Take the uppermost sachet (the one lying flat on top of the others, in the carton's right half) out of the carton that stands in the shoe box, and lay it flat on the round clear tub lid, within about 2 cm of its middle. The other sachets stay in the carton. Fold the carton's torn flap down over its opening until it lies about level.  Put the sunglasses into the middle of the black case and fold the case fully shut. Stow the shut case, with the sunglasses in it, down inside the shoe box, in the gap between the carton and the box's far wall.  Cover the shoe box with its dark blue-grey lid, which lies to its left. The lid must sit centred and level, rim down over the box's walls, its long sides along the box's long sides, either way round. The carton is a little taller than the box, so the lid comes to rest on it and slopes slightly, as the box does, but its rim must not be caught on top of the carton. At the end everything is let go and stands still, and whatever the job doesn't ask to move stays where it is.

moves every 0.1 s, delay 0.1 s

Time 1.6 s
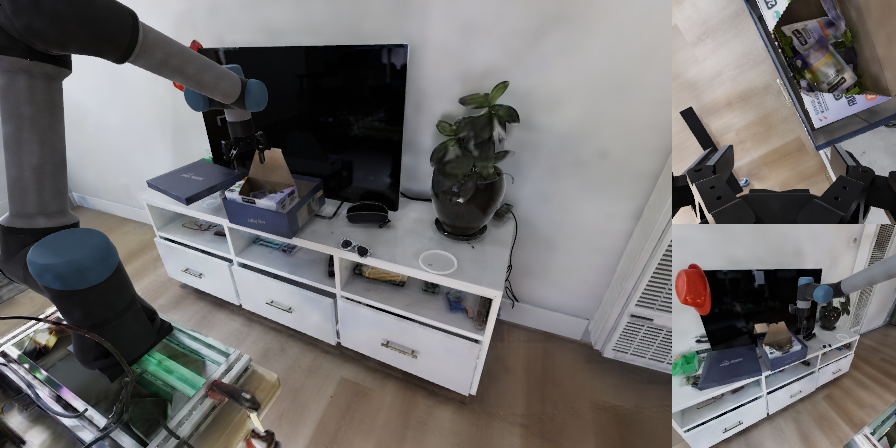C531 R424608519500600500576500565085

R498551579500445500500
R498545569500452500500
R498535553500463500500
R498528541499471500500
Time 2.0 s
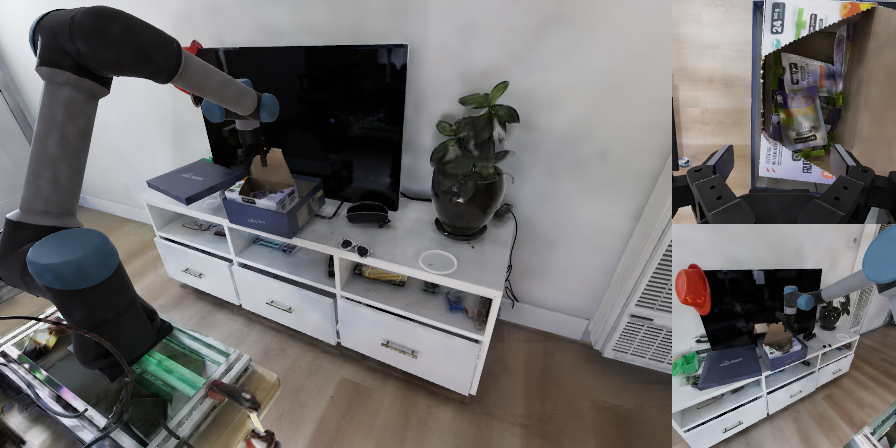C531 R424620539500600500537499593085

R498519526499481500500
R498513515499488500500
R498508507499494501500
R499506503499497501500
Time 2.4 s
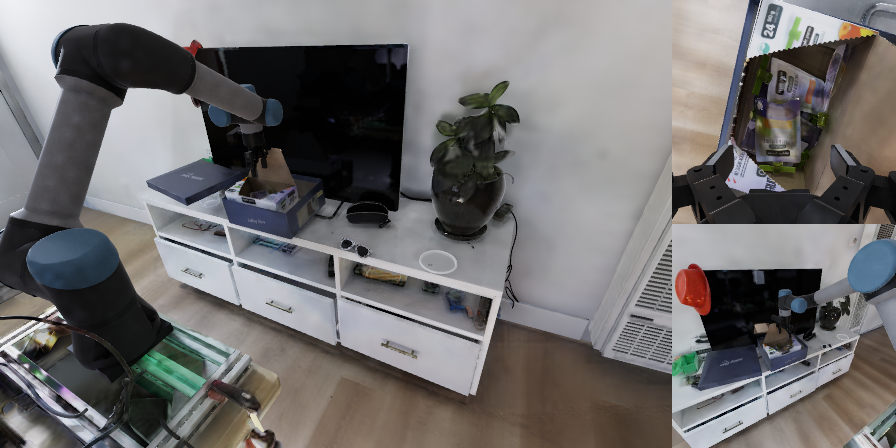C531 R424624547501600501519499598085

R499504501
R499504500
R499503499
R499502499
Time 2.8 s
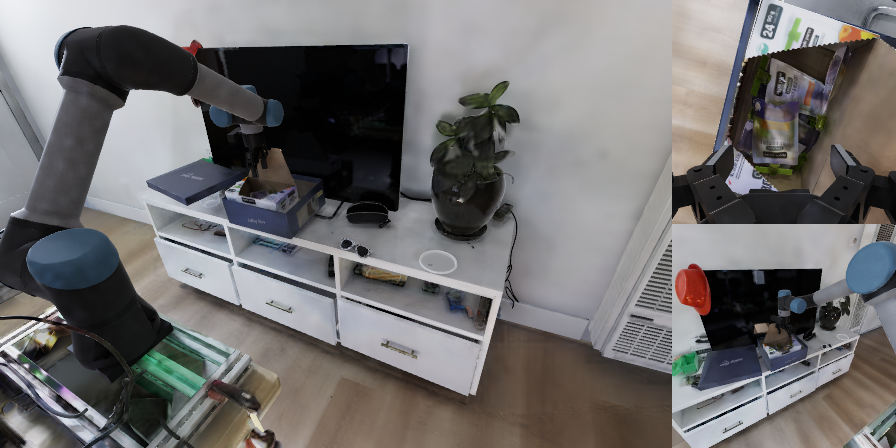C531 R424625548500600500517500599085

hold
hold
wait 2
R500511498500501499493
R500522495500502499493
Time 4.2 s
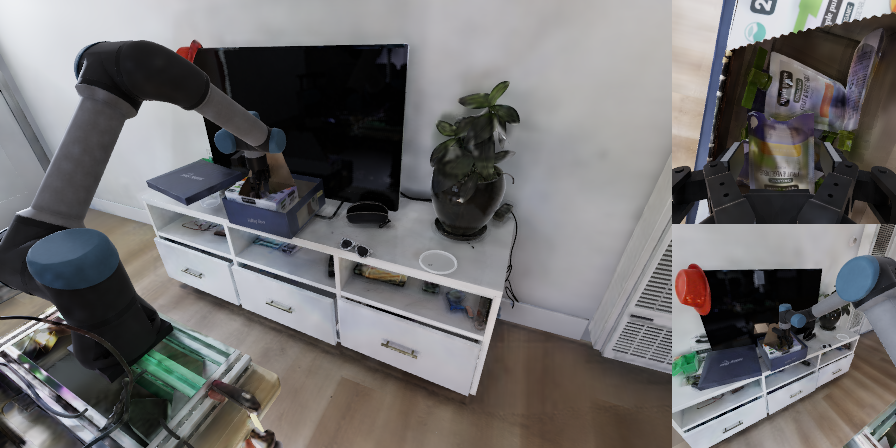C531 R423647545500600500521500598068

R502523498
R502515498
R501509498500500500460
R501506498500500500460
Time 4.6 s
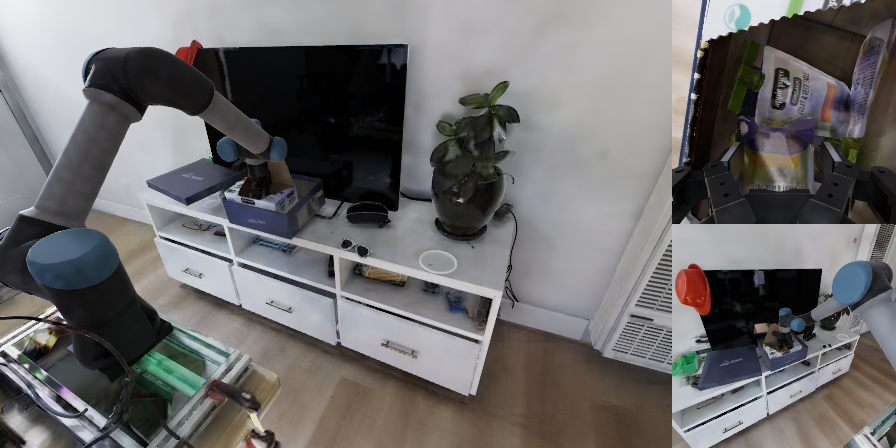C531 R423653545500600500521500598068

R501504498500500500460
R501503498
R501502498500500500460
R501501499500500500460
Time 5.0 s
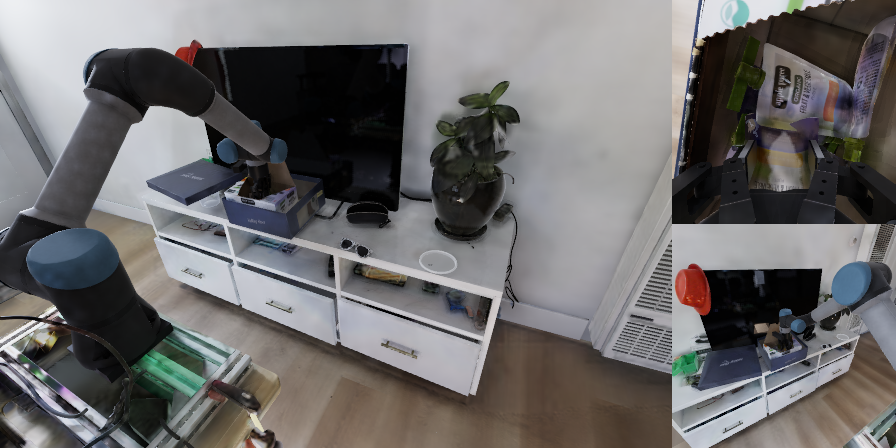C531 R423654545500600500521500598039

R501501498499500500468
R501501498499500500472
R501500498499500500478
R501499499500500500487
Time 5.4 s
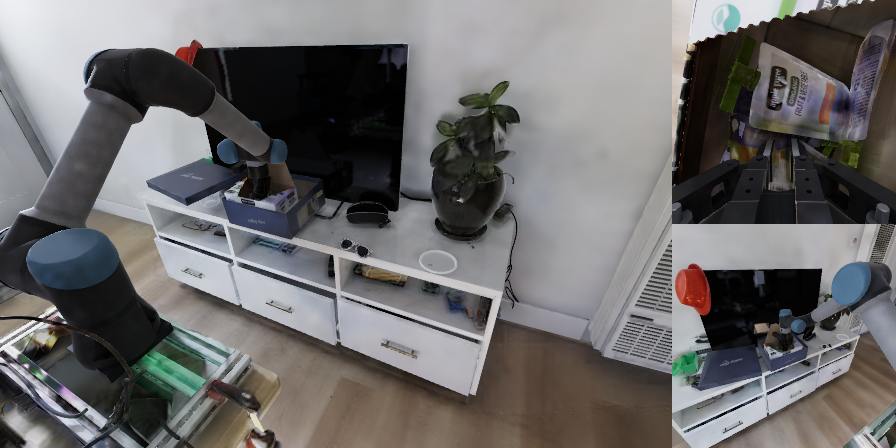C531 R423654545500600500521500598013

R501499500500500500487
R501499500500500500487
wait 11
R500497501500500500516
R500495500500500500516
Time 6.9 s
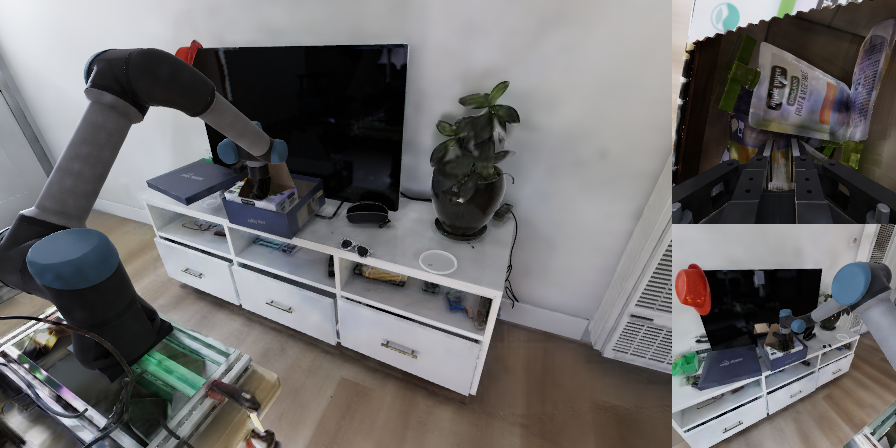C531 R423654545500600500521500598013

R500489499500500500532
R500484498500500500532
R500472496500500500540
R500462493500500500535
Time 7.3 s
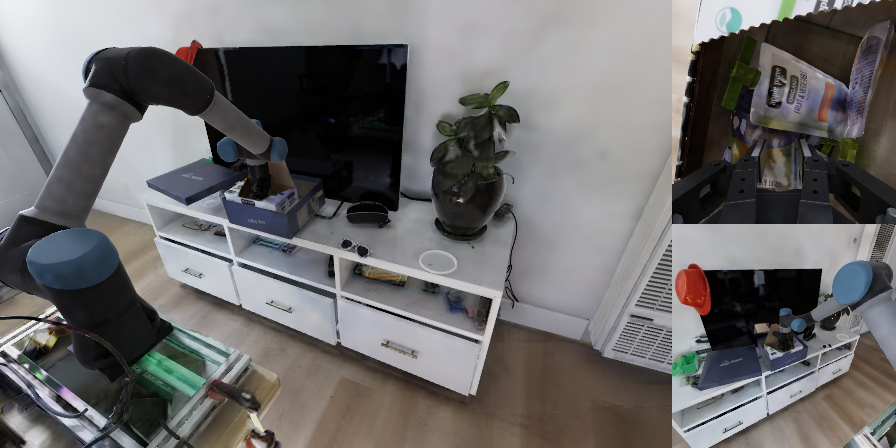C531 R424652545500600500521500598033

R500460492500500500537
R500461492500500500530
R500471494500500500524
R500481495500500500515
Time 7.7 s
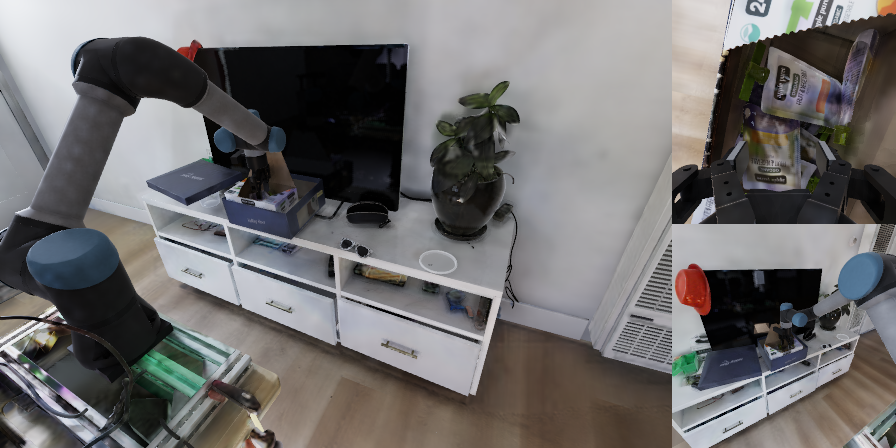C531 R424643543500600500521500598065

R500490497500500500505
R499495497
R499498498
R499500498
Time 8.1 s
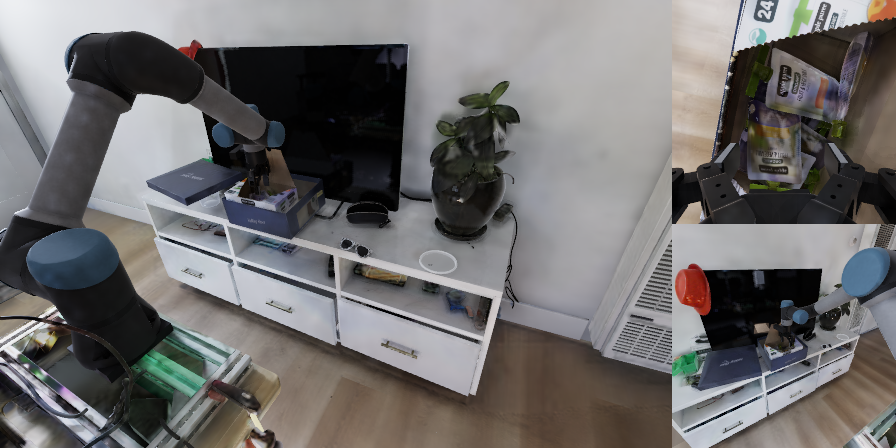C531 R424640543500600500521500598075

hold
hold
hold
hold
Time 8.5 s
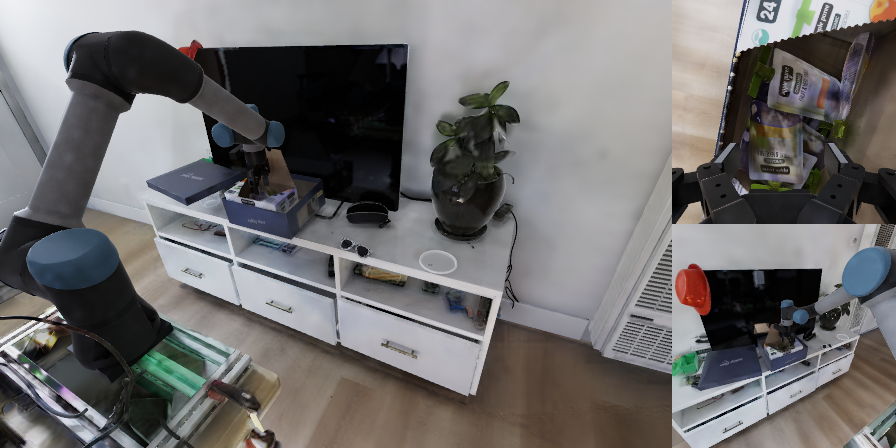C531 R424639542500600500521500598075

hold
hold
R501504499500500500482
R501508497500501500482
R502513495500501500464
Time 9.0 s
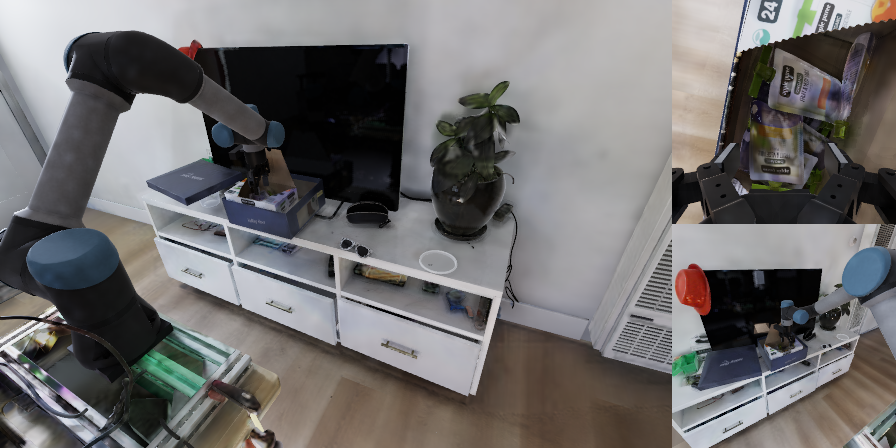C531 R424640542500600500521500598075

R502517494500502500464
R502520493500502500460
R502521492500502500464
R502522492500502500460
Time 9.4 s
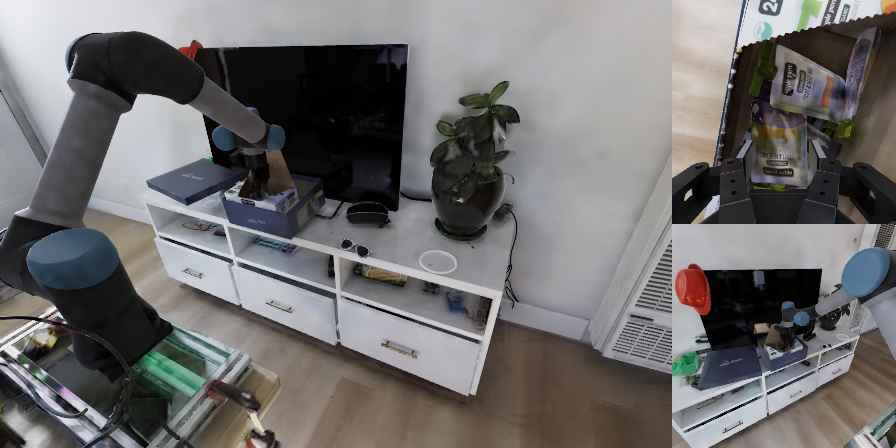C531 R424642541500600500522500597044

R502522492500502500465
R501524493500501500471
R501525495499501500480
R501526496499501500488
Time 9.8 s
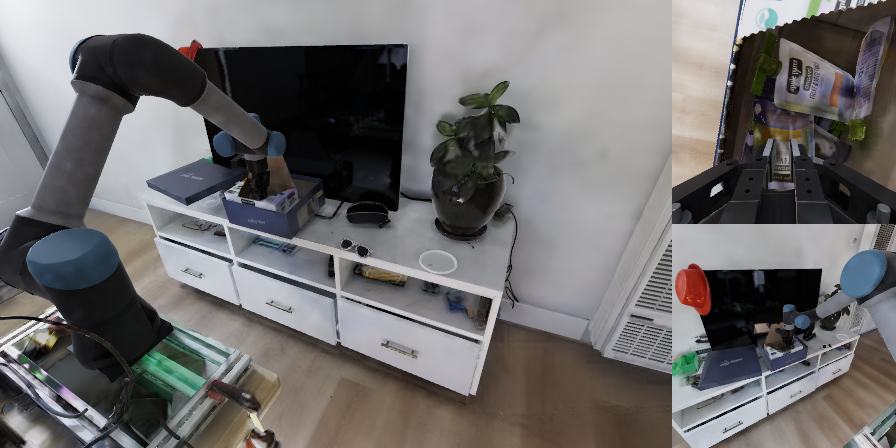C531 R425647539500600500524499597010

R500526497
R500520498
R500515498
R502510502500502500500
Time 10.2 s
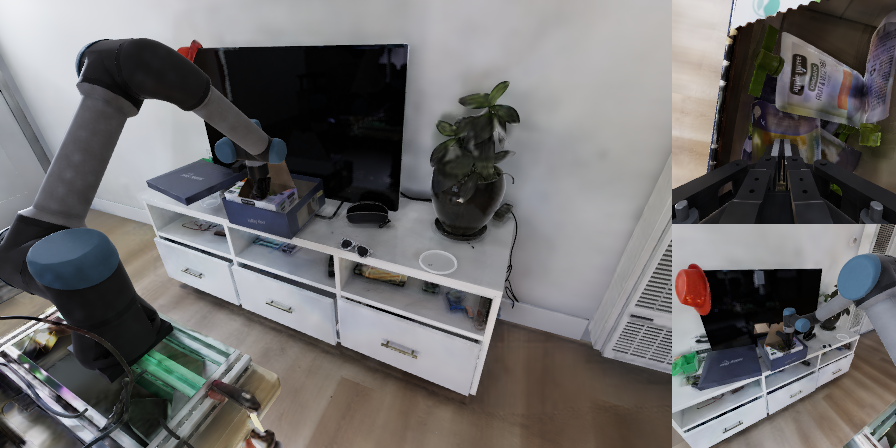C531 R425652539500600500524500597003

R503507505500505500498
R505505508500507500498
R506504511500509500498
R506503512500509501498
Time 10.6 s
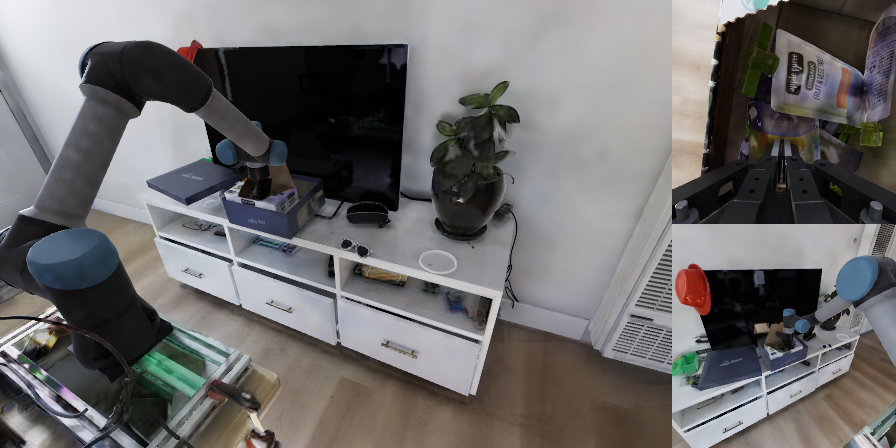C531 R425653539500600500527500596002

R507502513500509501498
R505502510500507501498
R504502507500505500498
R502503504499503500498
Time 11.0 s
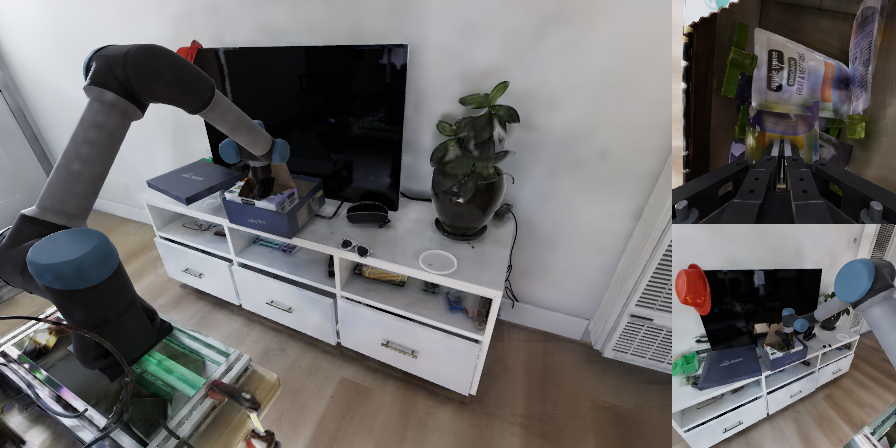C531 R427653542500600500534500594002

R501503502
R501503501
R500503501
R500503501
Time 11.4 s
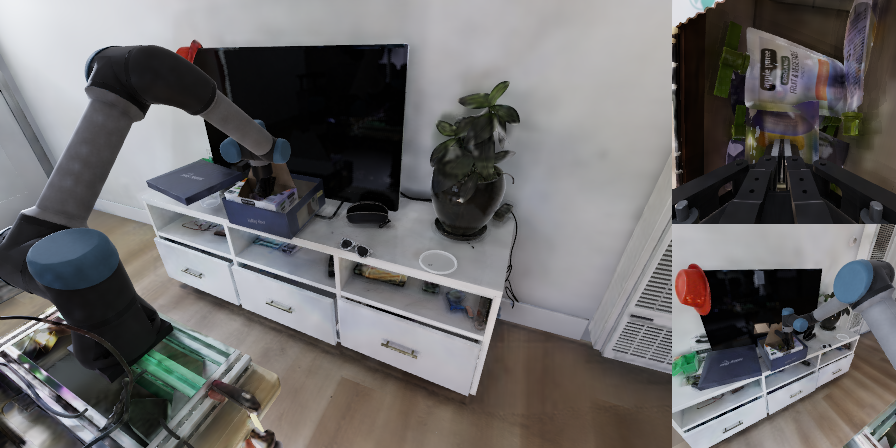C531 R427653543500600500535500594002

R500502501
hold
hold
hold
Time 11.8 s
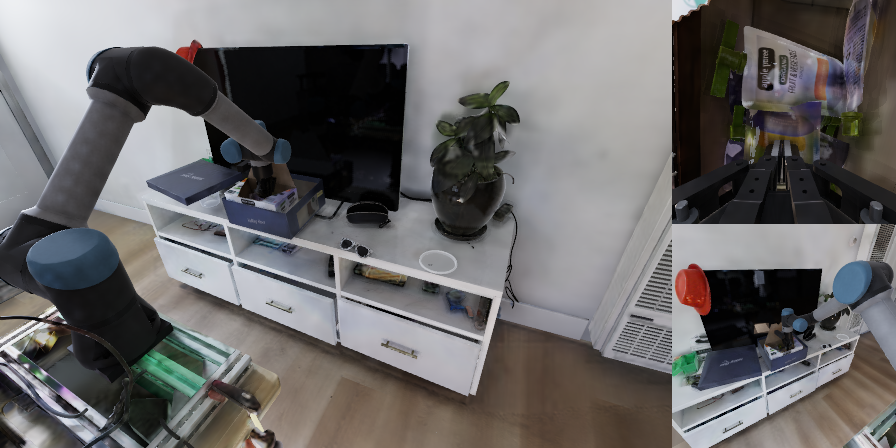C531 R428654543500600499536501593002

hold
hold
R499495500501500500514
R498491500501500500510
R497490500501500500528
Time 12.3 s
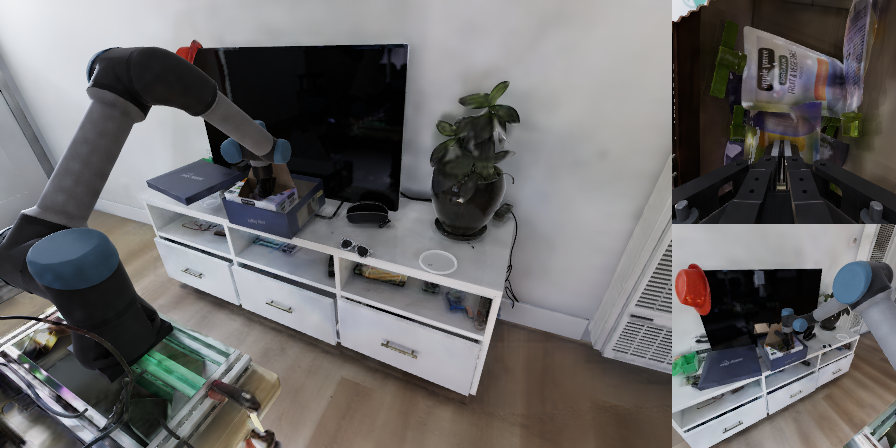C531 R427654543500600499536501593002

R496489501501500500528
R496489502500500500540
R495489502500500500535
R495489503500500500540
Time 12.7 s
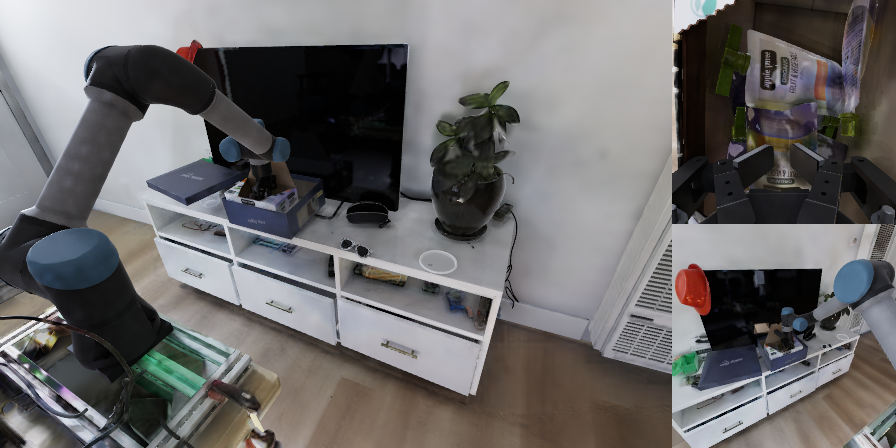C531 R427652543500600500536500593026

R495489503500500500538
R496491503501500500529
R498492503501500500519
R499493502501500500513
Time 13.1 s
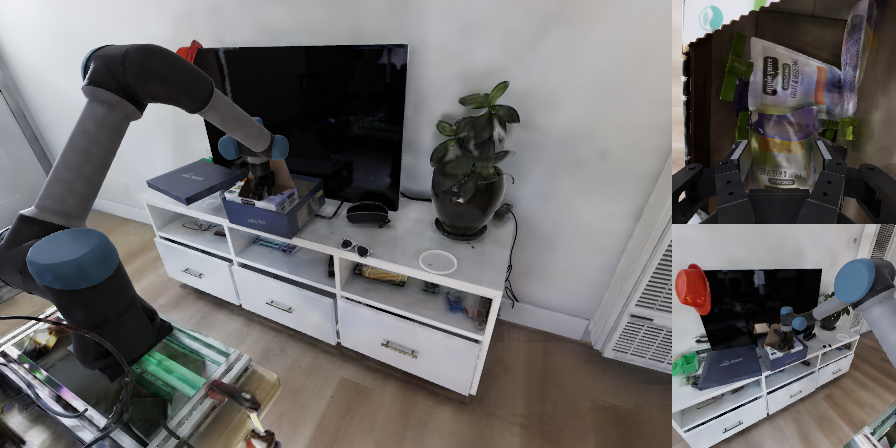C531 R425651543500600499535501593060

R500494502
R500495502
R500495502
R500496502
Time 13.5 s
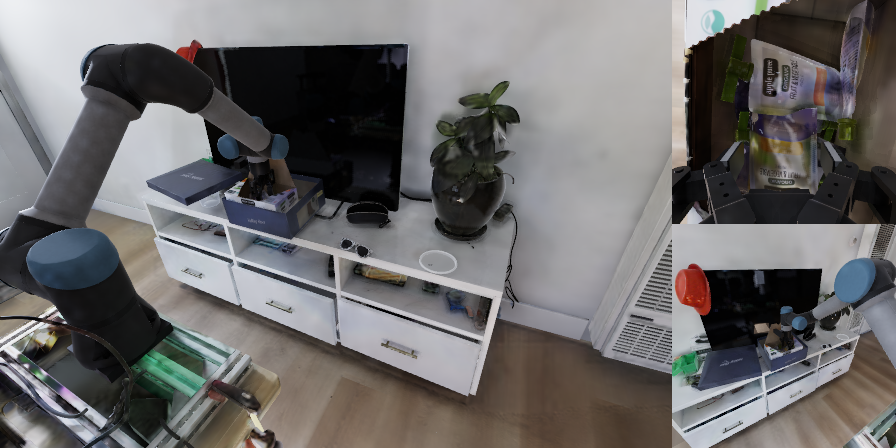C531 R425650544500600499535501594068

R500496501
R500498501
hold
hold
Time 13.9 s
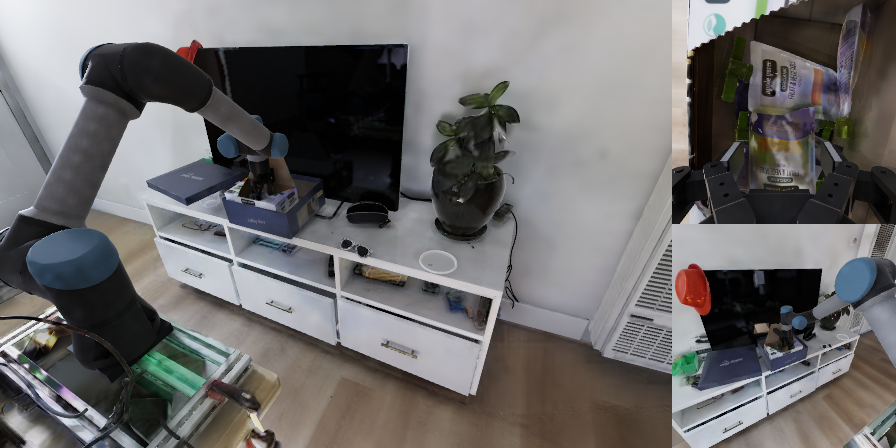C531 R425649544500600500535500594068

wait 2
R500507499500504500500
R501513499500507500500
R501519499500507500500
R500524498499505500500
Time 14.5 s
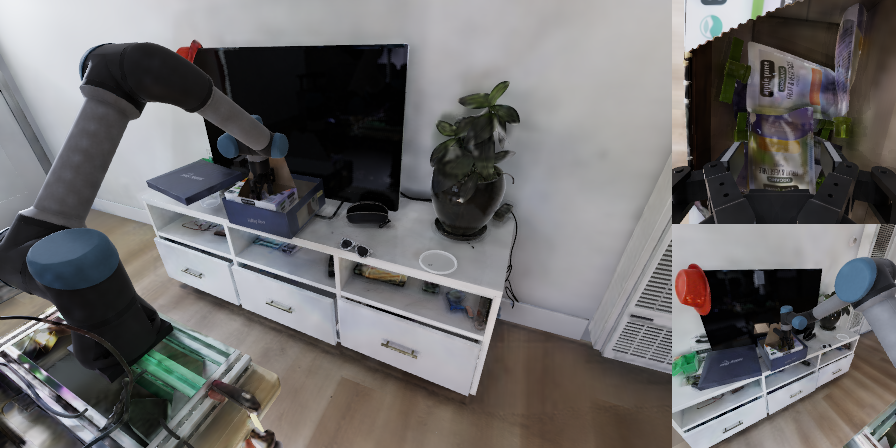C531 R425649544500600501538500593068

R500527497499503500500
R500528497
R500523497
R500500500500500500500
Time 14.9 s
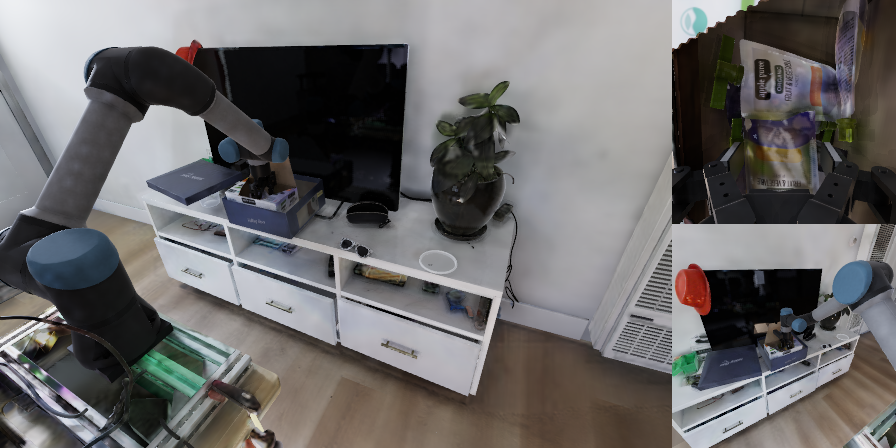C531 R425653545500600501541499591068

hold
R500499499
hold
hold
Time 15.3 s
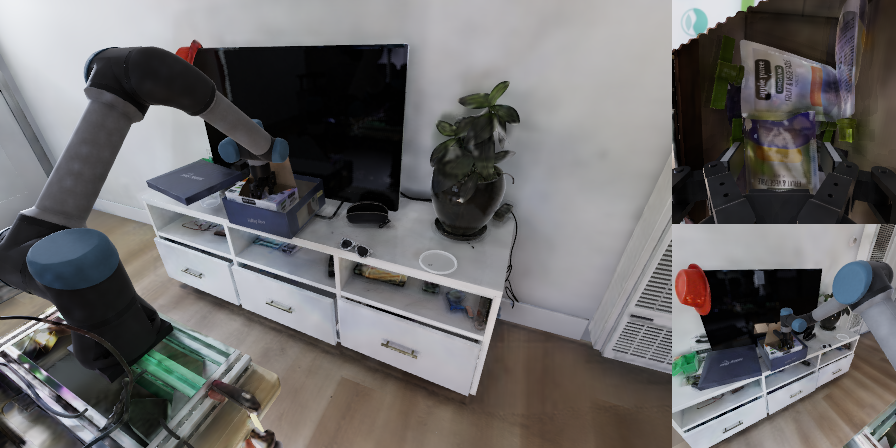C531 R425653545500600501541499591068

hold
hold
hold
R500500499500500500491
R500500499500500500491
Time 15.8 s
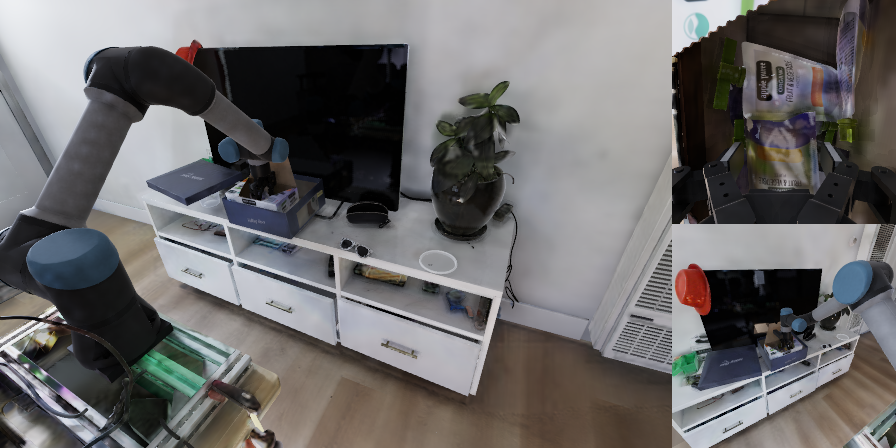C531 R425653545500600501541499591068

R500500500500500500491
hold
hold
hold
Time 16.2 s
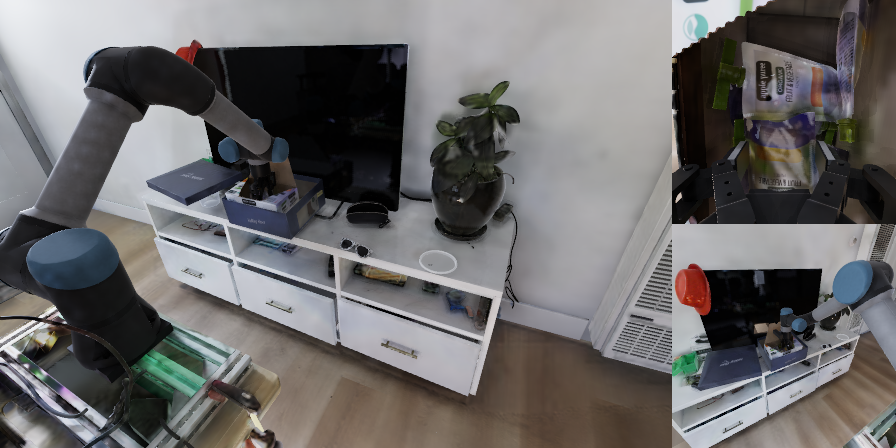C531 R425652545500600501541499591059

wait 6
R500503499
R500505499
R500507498499500500500
R500509498
R500509498
R500507498
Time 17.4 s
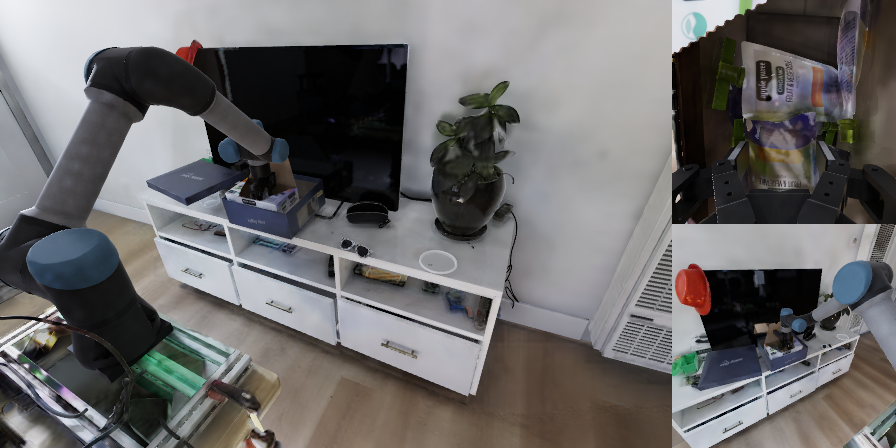C531 R425653545500600501541499591059

R500505499
R501504499
R501503500
R501503500
R501503500
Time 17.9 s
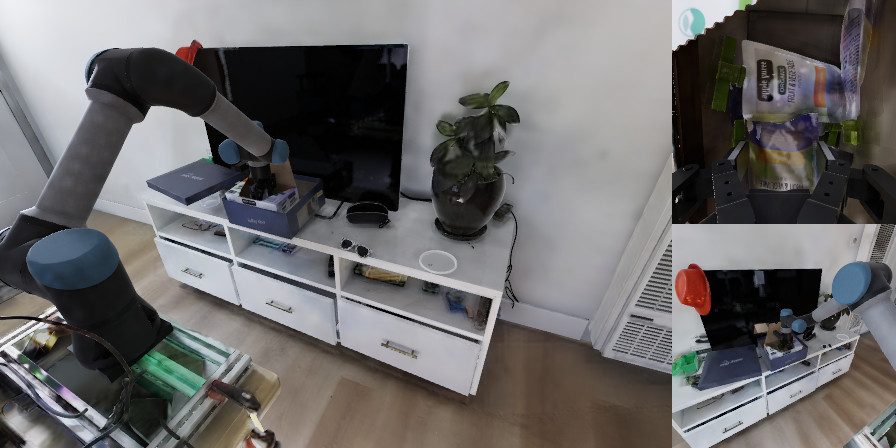C531 R425654544500600500541500591059

R501502500
hold
hold
hold
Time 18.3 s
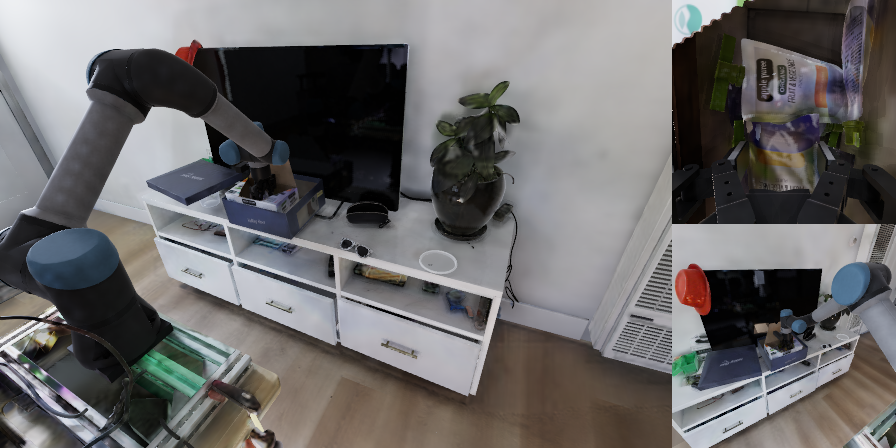C531 R425655544500600500541500591059

hold
R500502500
R500504500
R500507500
R500509500
R500507499
R500505499
R500503499499501500460
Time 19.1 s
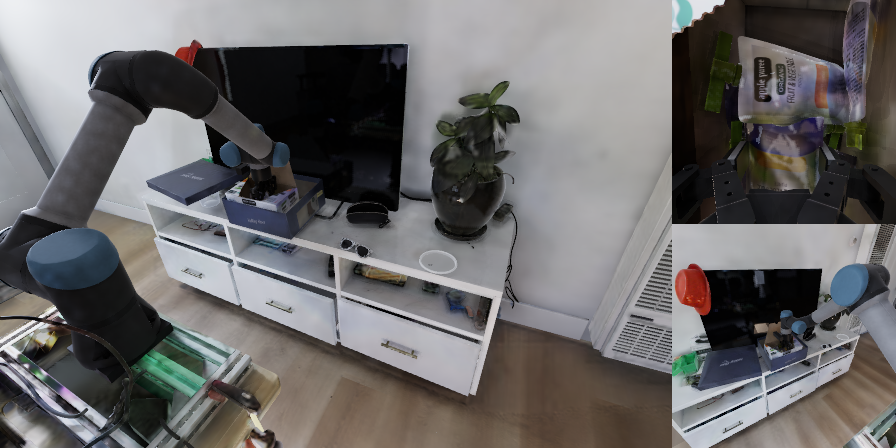C531 R426657544500600500541500591059

R500502499499501501460
R499501499499501501460
hold
R499501499500500500460
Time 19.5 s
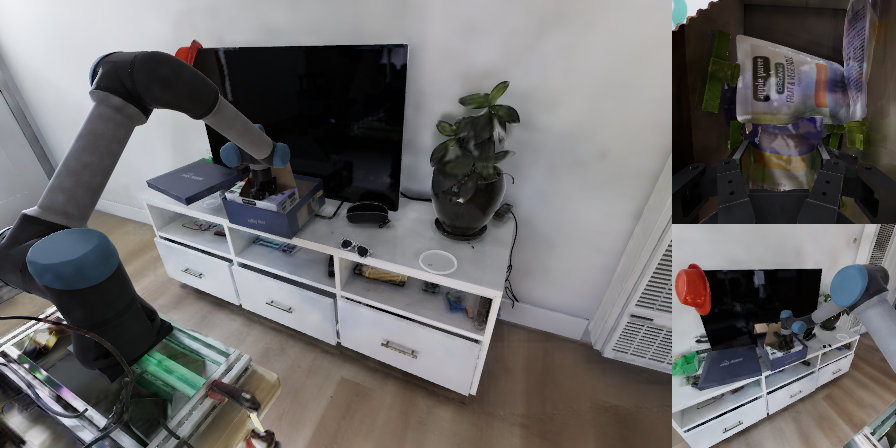C531 R426657544500600500541500591053

R499501500500500500460
R499501500500500500460
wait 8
R501499503
R503499506
R503499506
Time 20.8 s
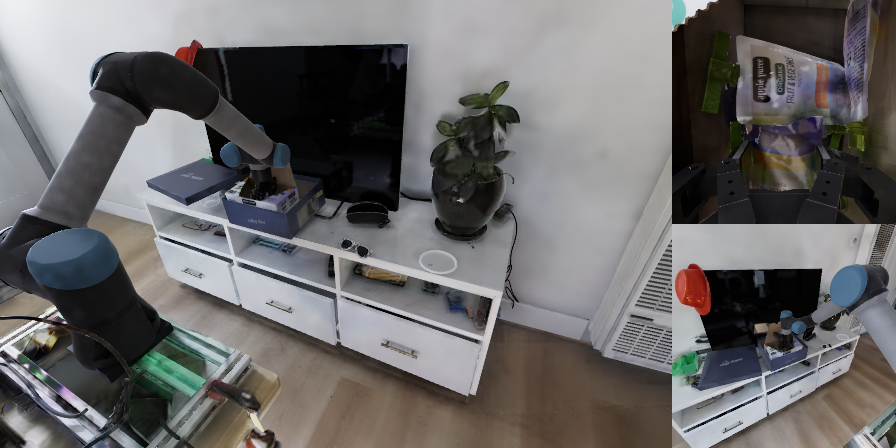C531 R426657544500600500541500591053

R503498506
R502490503501499502490
R501482501502498503490
R497475501502497504490
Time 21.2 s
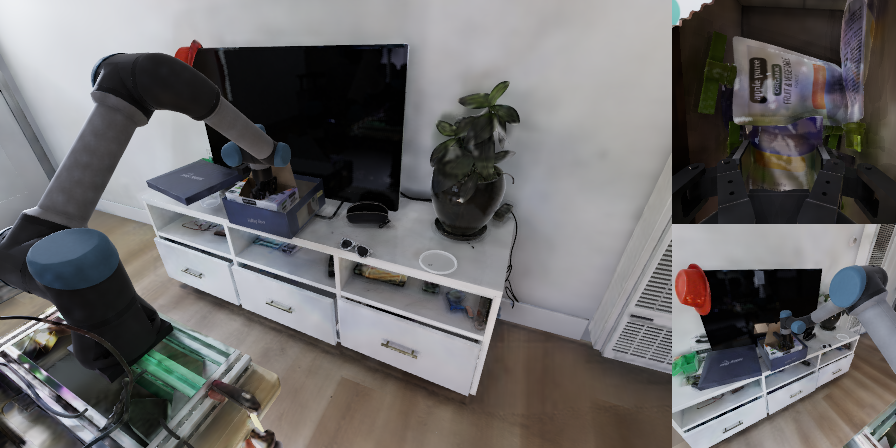C531 R426657545499600499541501591053

R495469502503496505490
R482470508503494504490
R470472513502492503490
R465474516502491502490
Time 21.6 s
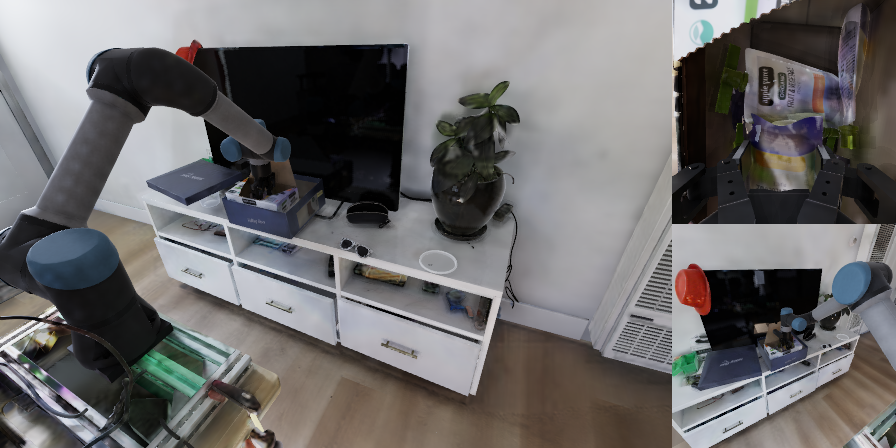C531 R424652546496600501538501592053

R463474518501491502490
R472459515500493501490
R481445511500496501490
R493434506499498501490
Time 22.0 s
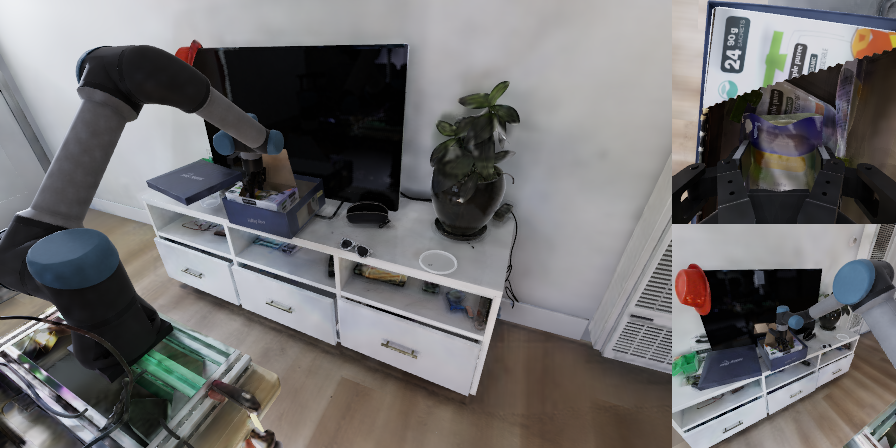C531 R415647549494600501532502595053

R502428502
R521439492499500501490
R537452483499501500490
R561468470499502500490
